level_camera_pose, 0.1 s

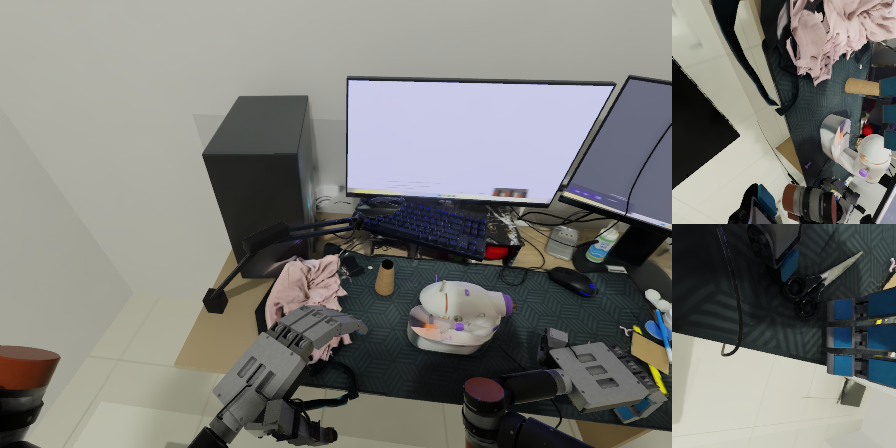R 510 721 292, 11 99 -2, -90 11 42, 53, tips -100 -58 140, -109 -126 142, -82 -142 138, -56 -159 135. L -22 589 216, 42 91 0, 10 -5 99, 145, tips -105 36 147, -158 206 126, -127 222 126, -95 235 127. Base. Camera 743, -1 66 75, 100 1 0
R627680323511599498410511542053t500500500i500500500m500500500r500500500 L495647304542591500510495599145t500500500i500500500m500500500r500500500 B500500500

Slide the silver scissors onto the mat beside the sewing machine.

R627681323511599498410511542055i500501500r500501500 L495647304542591500510495599144
